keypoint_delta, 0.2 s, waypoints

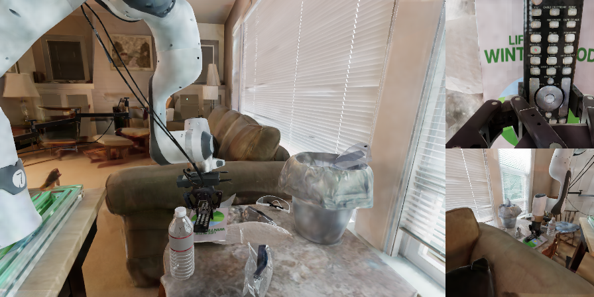R -54 430 692, 10 99 -8, -99 10 6, 48. Camera 483, 0 25 97, 100 -2 0

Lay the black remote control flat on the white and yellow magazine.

R504517508465503508544496502
